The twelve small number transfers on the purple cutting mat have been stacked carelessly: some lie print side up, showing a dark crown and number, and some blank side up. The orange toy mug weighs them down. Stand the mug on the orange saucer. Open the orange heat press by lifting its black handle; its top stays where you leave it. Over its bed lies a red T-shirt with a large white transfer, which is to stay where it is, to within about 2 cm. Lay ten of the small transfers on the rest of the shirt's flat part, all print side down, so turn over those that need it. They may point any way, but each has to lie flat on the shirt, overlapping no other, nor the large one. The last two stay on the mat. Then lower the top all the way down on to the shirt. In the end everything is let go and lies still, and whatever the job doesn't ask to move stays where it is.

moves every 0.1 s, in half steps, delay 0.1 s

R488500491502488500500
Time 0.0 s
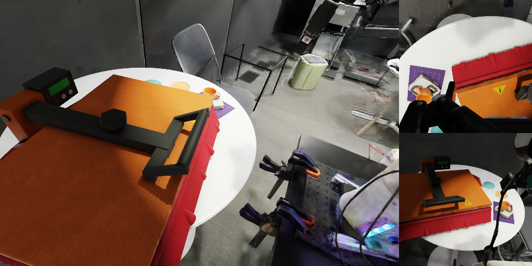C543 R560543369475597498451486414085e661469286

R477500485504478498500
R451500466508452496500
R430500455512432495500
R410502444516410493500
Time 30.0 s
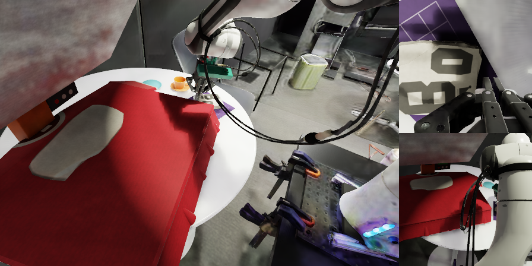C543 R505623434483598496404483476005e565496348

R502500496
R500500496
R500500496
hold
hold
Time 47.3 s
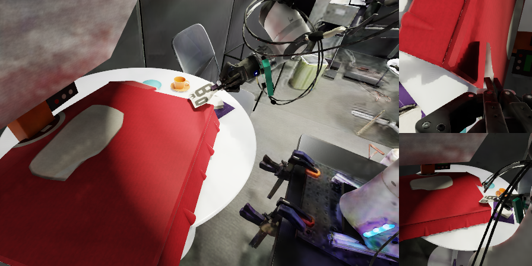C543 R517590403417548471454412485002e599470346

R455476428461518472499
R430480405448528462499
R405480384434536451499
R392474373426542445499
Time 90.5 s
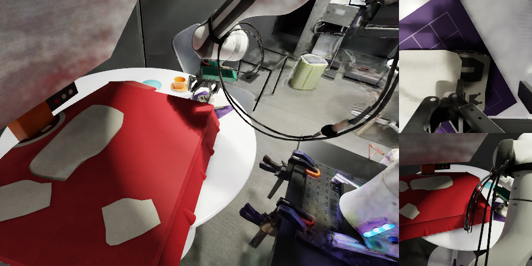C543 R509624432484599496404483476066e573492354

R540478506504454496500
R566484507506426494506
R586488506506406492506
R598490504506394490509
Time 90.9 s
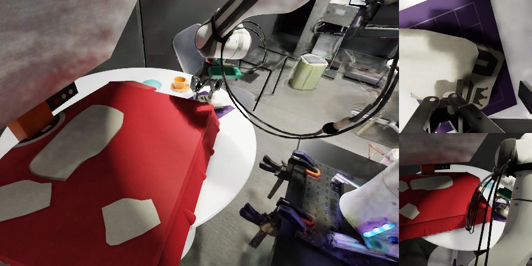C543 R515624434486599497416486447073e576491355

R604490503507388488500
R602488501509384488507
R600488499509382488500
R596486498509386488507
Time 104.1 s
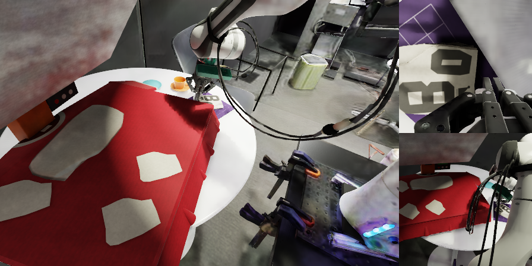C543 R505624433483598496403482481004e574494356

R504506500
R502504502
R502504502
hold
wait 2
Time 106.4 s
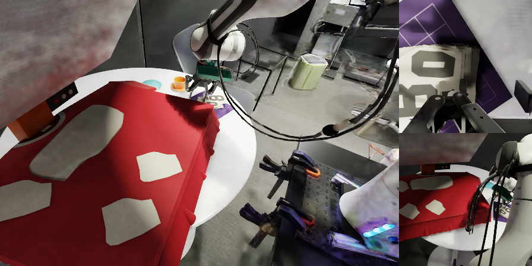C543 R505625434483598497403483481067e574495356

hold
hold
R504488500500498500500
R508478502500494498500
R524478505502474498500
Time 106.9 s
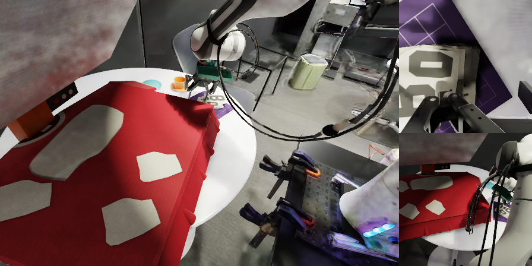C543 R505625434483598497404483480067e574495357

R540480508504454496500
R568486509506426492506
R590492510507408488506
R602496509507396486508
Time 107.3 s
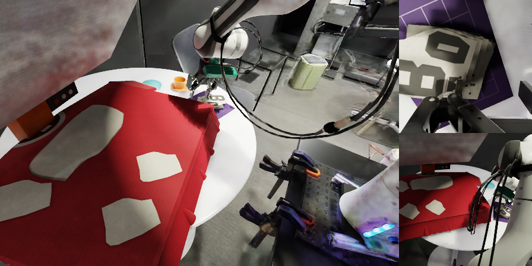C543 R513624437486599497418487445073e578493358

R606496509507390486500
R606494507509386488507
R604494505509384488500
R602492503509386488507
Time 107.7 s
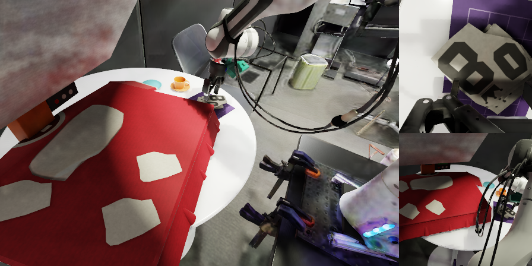C543 R525625440493600497455494411080e583491361

R598492504509390488500
R580492504508408490500
R564492505508424492500
R540504502506450494500
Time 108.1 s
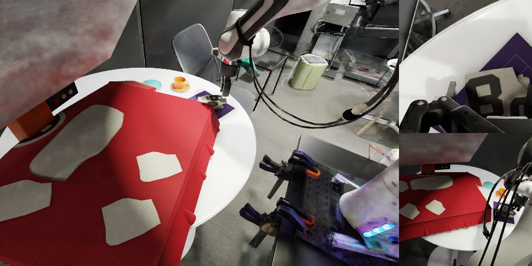C543 R538626441499600498506498400083e588489363

R524514499504470496500
R512516499504484498500
R508518500502492498500
R508514504
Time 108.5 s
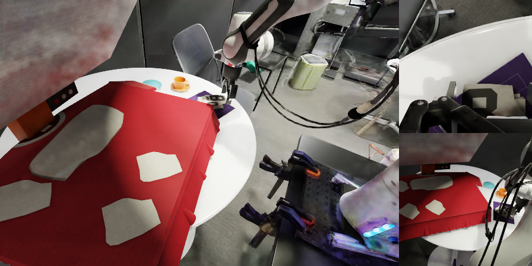C543 R540627440500600499515499401083e590489363

R508510508
R506506510
R506504510
R506504510
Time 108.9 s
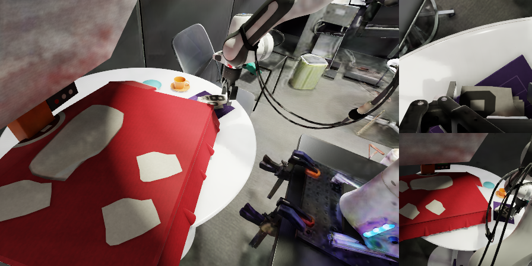C543 R540628440500600499516499401083e590489363

R502504506
R500502504
R498502504
R496500502
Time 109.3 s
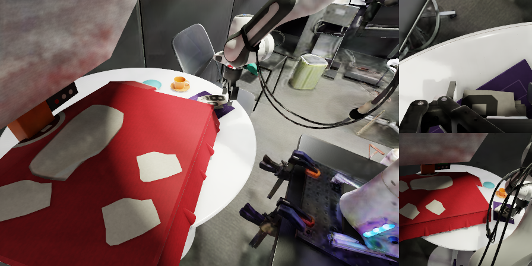C543 R541629441500600500517499401083e590489364

R496500502
R498500502
hold
hold
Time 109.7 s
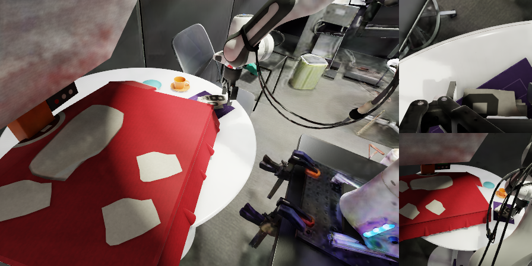C543 R540629441500600500516500401083e590489364

hold
hold
hold
R500498500500500500470
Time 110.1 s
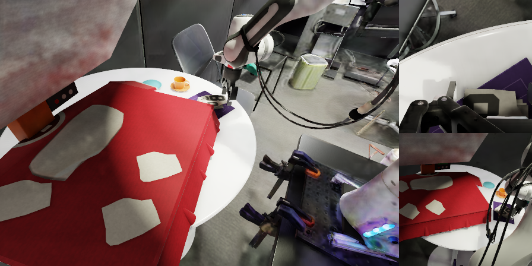C543 R540629441500600500516500401082e590490364

R500498500500500500470
R500498500500500500472
R500500500500500500482
R500500498500500500490
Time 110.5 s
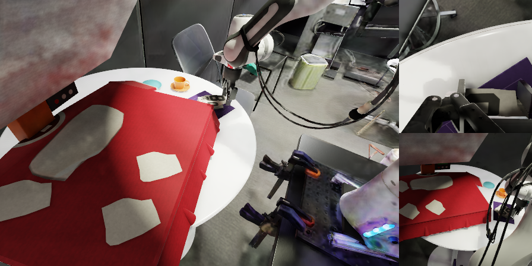C543 R540629441500600500516500401064e590490364

R500500498500500500490
R500496498500500500490
R500494498
R500486498
R500478498
R502460498
R502444496
R504404492
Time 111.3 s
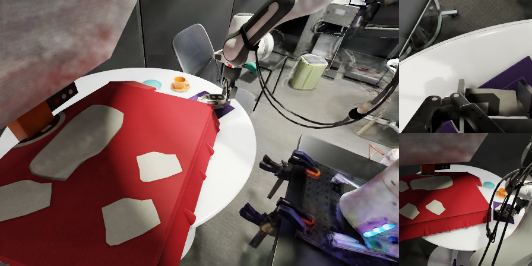C543 R540627443500600501516501401064e590488363

R507372488
R505354480
R503352470
R493386438496496500490
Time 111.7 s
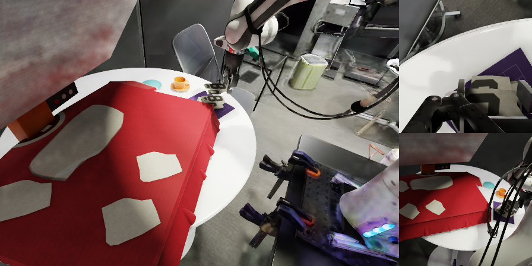C543 R539609444500600502516502401064e593482357

R482426409496490500490
R466468366494484500490
R457492336494480500490
R454502328496480500490
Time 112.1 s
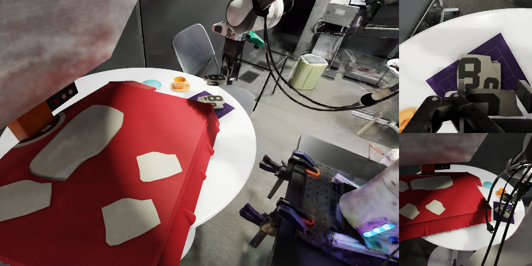C543 R533601431500600500523500403064e594474349

R455500334500480500490
R470504367502484500490
R485508399502486500490
R501514438504492500490
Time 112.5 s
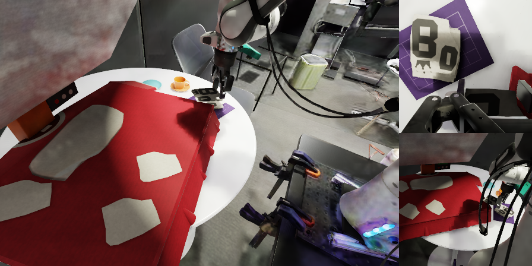C543 R524604409501600499533498406064e593471343

R510518466
R513516483
R510514490
R508510494
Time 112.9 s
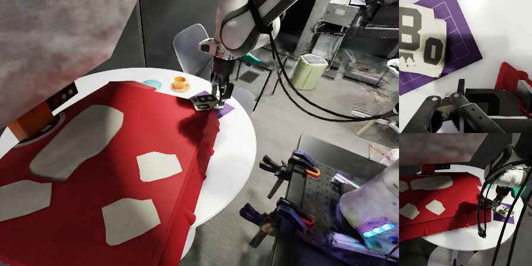C543 R524607406501600499534499406064e592470341

R506508496
R504506498
R504504498
R504504498
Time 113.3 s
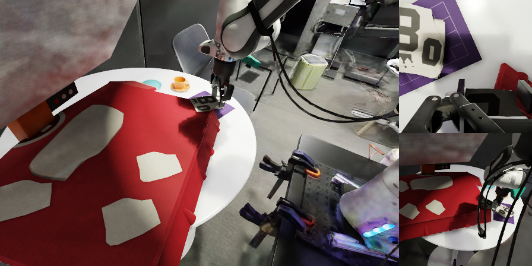C543 R524607406501600500534499406064e592470341

R504502498
R504502498
R504502498
R504500498
R502498498
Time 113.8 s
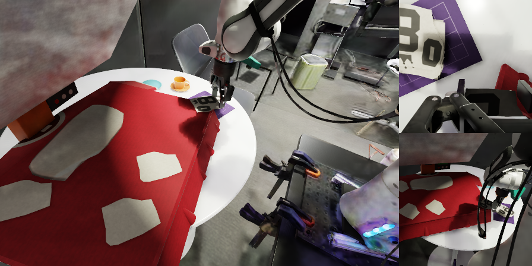C543 R525608406500600500534500406064e592470341

R502498498
R502496498
R502496498
R502496498
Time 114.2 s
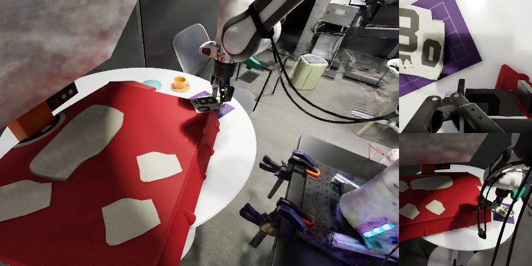C543 R525608406501600500534500406064e592470341

R502496498
R502494498500500500515
R502494498500500500515
R502494498500500500515
R500494498498500500507
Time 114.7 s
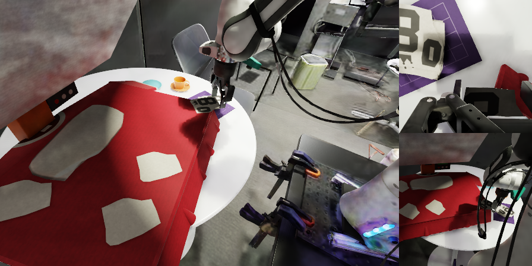C543 R525608406500600501534500406079e592470341

R520494505
R538494512
R549492514496504502500
R551490514492506504500
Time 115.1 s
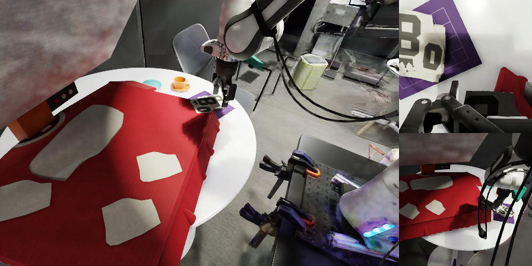C543 R528607407501600501532501405078e594469340

R536490508477522511494
R518492499465538518494
R504494494451554524489
R492494494443566527494
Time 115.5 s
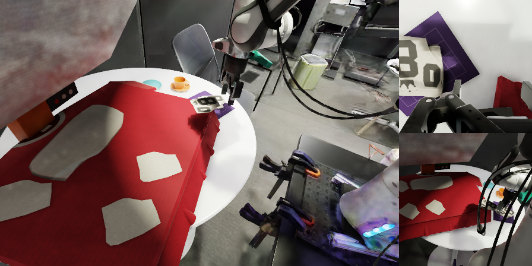C543 R534606408494599490514491401072e597469342

R482494495439572531488
R472498499434574535493
R466502498434576535488
R462502500432578537494
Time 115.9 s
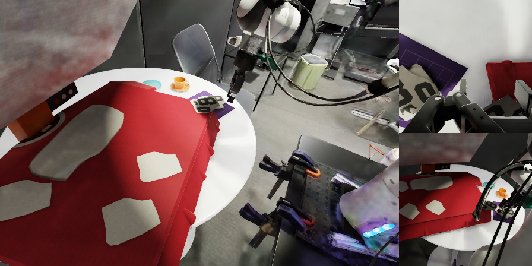C543 R535604406471590469478462410058e601470346

R460500500432580537489
R458496502432580537494
R460494504436580535489
R462492502438578535494
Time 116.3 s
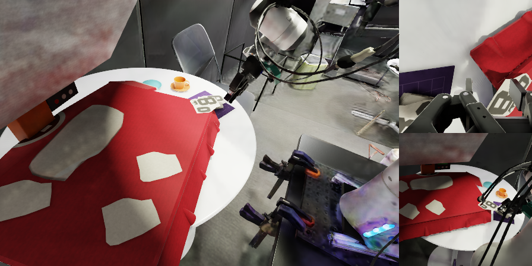C543 R532605406439570463452430447043e605473353

R466490500447566532492
R470488499455554528500
R468488499467538523500
R466486500477526519500
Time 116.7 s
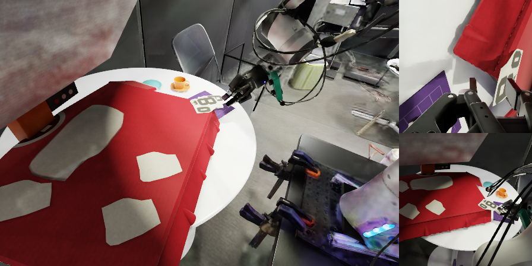C543 R531606405423556469449417476038e608475356

R462486500485514515500
R462486500491508514500
R466488502493504512500
R470490505496504510500
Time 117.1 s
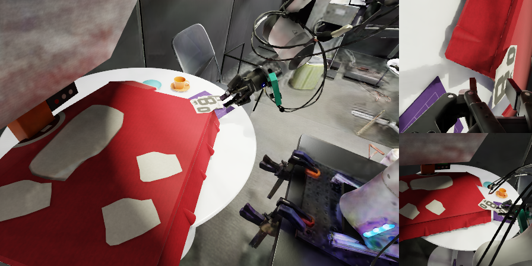C543 R528606404421554470449416481038e608475356

R474492509496504510500
R478492509496504510500
R479492511498502510500
R479492511498502510500
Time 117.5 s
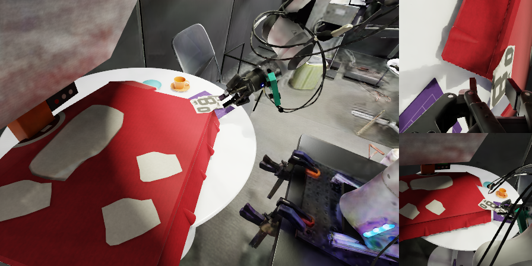C543 R528605403421554470450416482038e608475356

R479492511498502510500
R481492511498502508500
R485494511498500508500
R492496510
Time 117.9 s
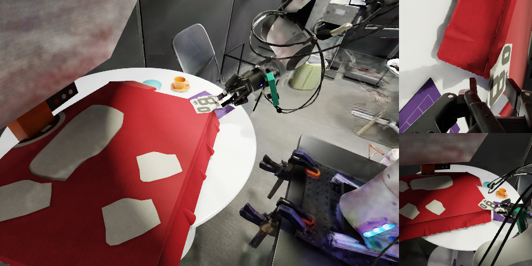C543 R526605404420551470451414483038e608476357

R496498506
hold
hold
hold
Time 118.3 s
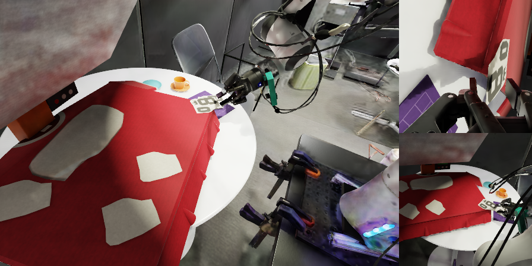C543 R525605405418550470453413484038e608477359

hold
hold
hold
hold
hold
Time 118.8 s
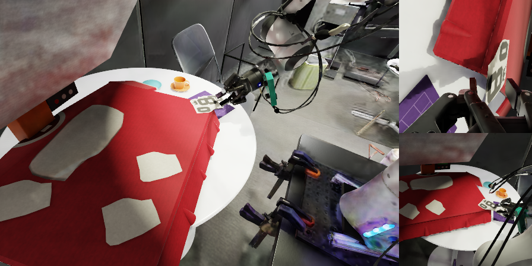C543 R525605405418549470453413483038e608477359

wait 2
R492502494
R480504491
R473506487
R469508487
R474510491
R480514495
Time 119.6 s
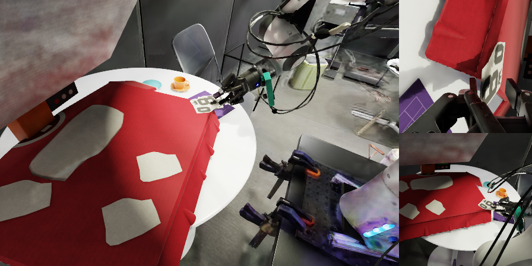C543 R521604402418548469455412483038e607477358

R486516499502504496500
R490516502502504496500
R492516502502504496500
R494516502502502494500
